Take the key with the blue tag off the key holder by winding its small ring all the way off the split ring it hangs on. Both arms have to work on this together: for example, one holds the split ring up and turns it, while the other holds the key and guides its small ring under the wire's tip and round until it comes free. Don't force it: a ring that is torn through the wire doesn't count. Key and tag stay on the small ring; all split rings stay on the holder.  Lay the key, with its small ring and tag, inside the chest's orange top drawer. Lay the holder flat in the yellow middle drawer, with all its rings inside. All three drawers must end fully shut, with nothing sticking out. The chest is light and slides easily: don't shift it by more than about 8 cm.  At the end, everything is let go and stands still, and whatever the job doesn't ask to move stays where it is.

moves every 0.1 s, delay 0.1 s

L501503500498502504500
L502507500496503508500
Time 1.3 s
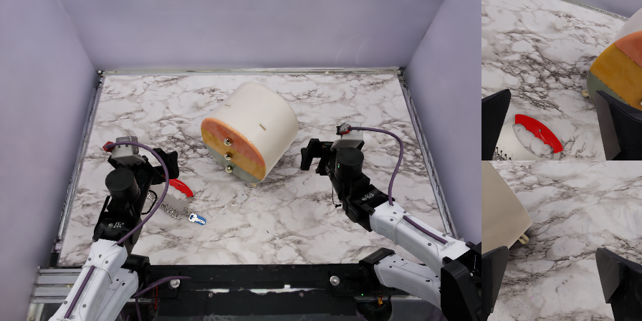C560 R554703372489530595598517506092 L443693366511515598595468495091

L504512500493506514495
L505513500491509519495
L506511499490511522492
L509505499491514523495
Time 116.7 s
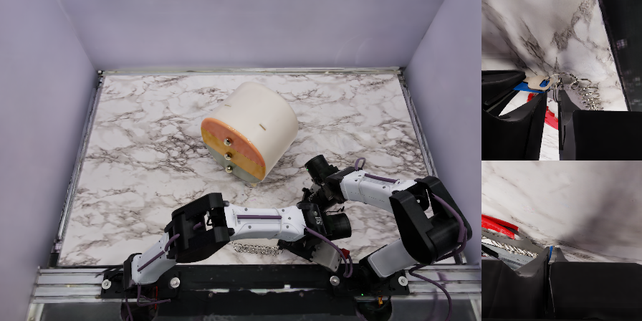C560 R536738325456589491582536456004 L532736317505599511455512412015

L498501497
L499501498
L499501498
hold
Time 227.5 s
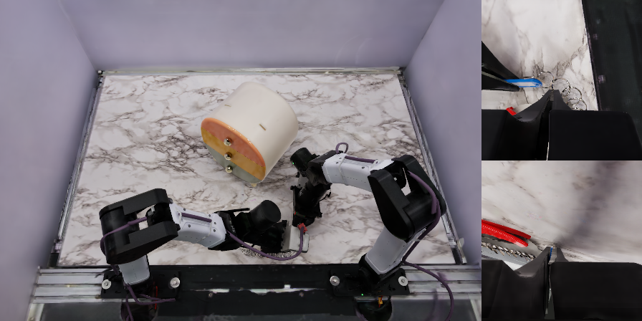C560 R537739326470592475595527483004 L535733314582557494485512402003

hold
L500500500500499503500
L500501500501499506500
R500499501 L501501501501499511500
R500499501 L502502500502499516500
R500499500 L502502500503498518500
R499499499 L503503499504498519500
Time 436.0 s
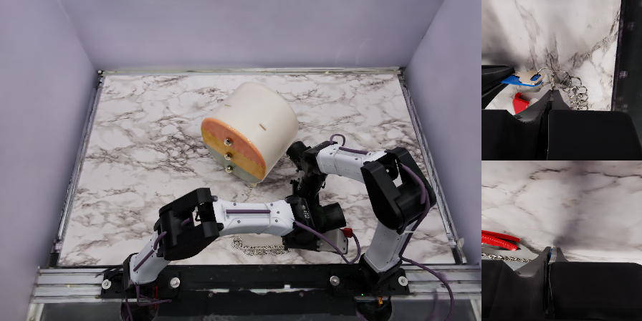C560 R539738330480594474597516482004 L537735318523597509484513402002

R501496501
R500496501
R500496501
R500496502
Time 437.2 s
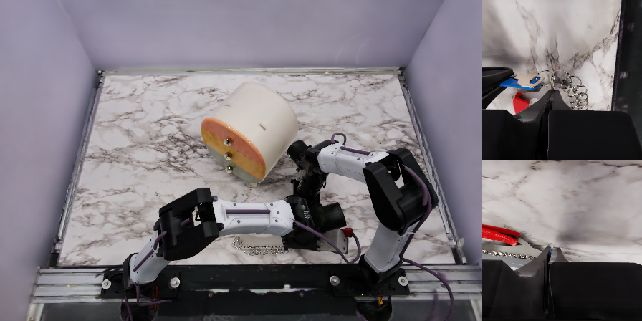C560 R539737330480594474597516483004 L537735318524597509484513402002

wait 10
R500501500 L500501500499501498500
R499501500 L500501500499501496500
R499502500 L499501499498502491500
R499502501 L499501498497503487500
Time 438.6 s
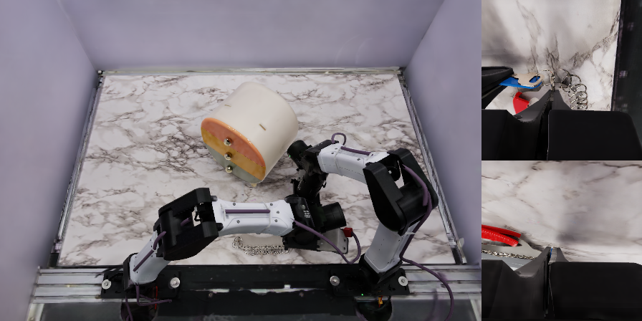C560 R539737330480594474597516483004 L537734318525597509484513402002

R498503501 L499502498497503484500
R499504501 L501503497496504484500
R499504501 L503505496496505483500
R499505501 L503505496496506483500
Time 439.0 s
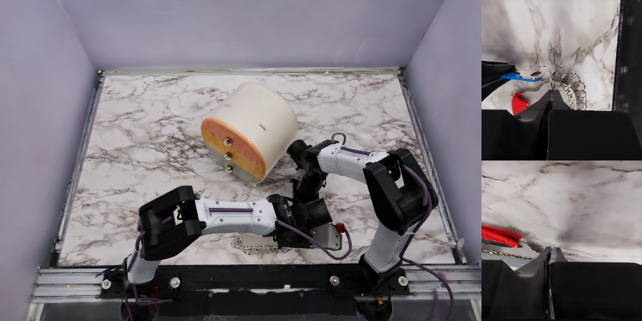C560 R538737331478594475597518483004 L536733319538592508487513402002

R499505501 L503505495497506483500
R499506501 L503505495497506483500
R499506501 L504505494497506485500
R499506500 L504505494497506487500
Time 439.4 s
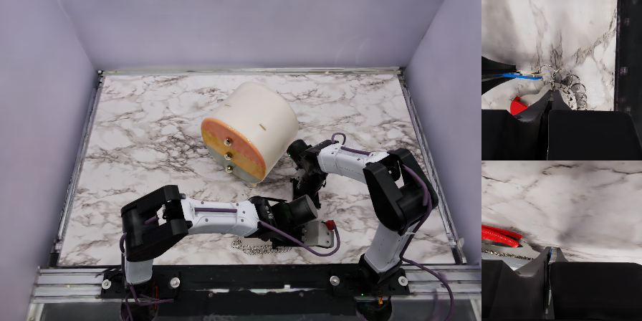C560 R538737331478594475597518483004 L535733319552585505488513402002

R499506500 L504505494498506491500
R499506500 L504504494498506494500
R500506500 L504504495499505496500
R500506500 L503504495499505497500
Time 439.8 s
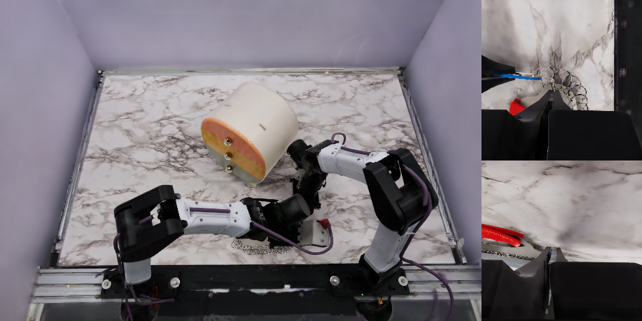C560 R538737331478594475597518483004 L535733319558582503488512402002

R500505501 L502504496499505497500
R499503502 L502503497500504498500
R499500503 L501502498
R498499503 L501501498
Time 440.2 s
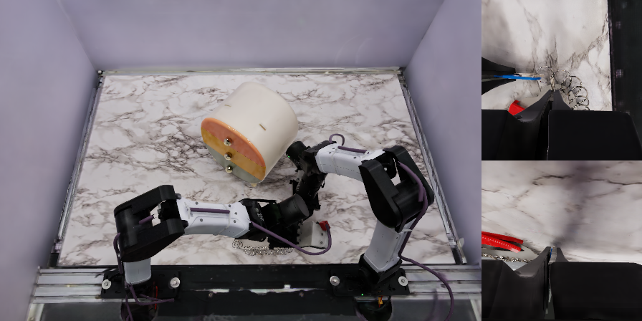C560 R538739330479594473597516482004 L536734318560580501485512402002

R499499502
R499499502
hold
hold
hold
L499501499
hold
hold
L499501499
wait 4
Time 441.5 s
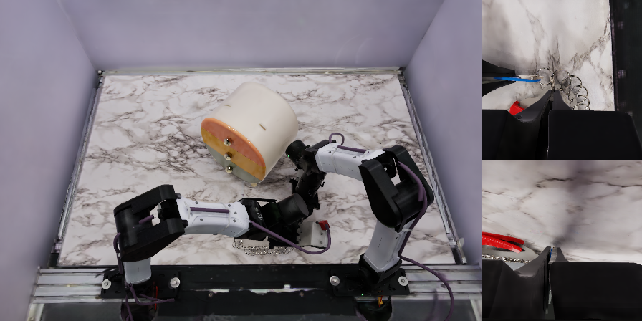C560 R538739331480594474597516482004 L536734318560580501485513402002

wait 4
L499501499499500498500
R499500500 L499501499499500496500
L499500499498501492500
R499500500 L499499498498502489500
R499501500 L500498498497502487500
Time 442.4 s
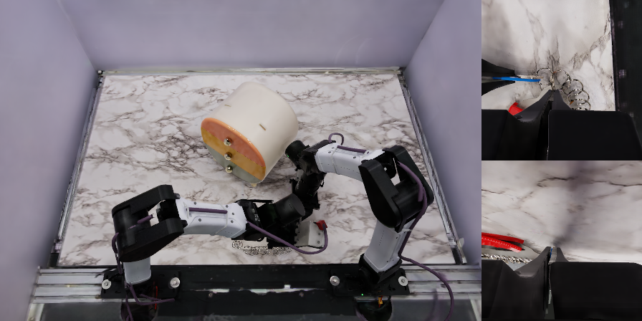C560 R538739331480594474597516482004 L535734318564577500485513402002

L501498498497502486500
L502497498497502487500
L502497498498502489500
L502497498498501493500
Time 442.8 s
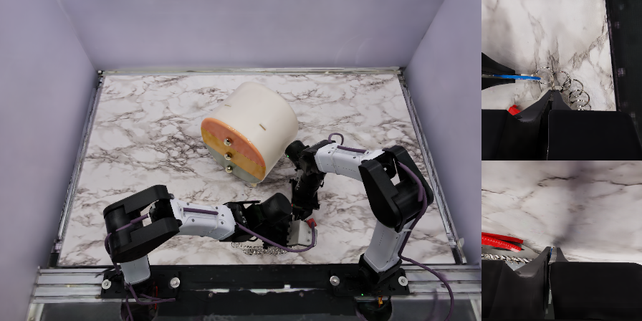C560 R538739331480594474597516482004 L535734318573568498485513402002

L502497498498501496500
L502497498
L502498498
L502498498
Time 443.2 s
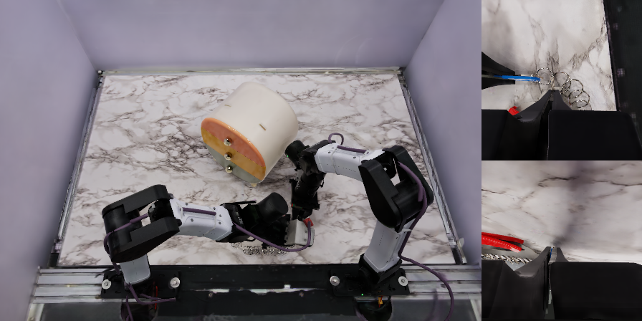C560 R538739331480594474597516482004 L535734318575566497485513402002

L502498499
L501498499
L501498499
L501498499
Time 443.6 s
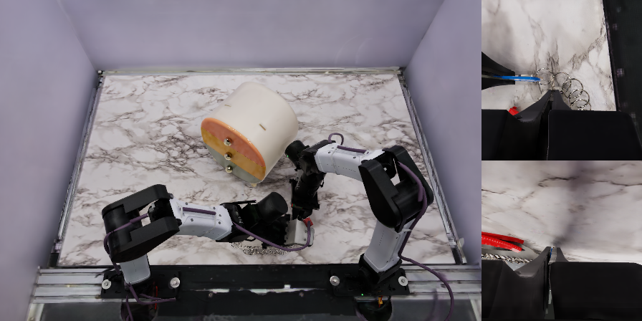C560 R538739331480594474597516482004 L535734318575566496484512402002

L501498499
L501498499
L501498499
L501499499
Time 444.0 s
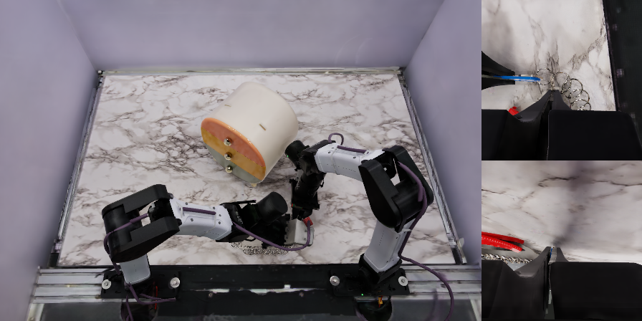C560 R538739331480594474597516482004 L535734318576565496485512402002

L501499499
L501499499
L501499499
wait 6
R500501499 L501499499500500498500
L501498499500500496500
L501498499500501494500
R500500499 L501497499499501492500
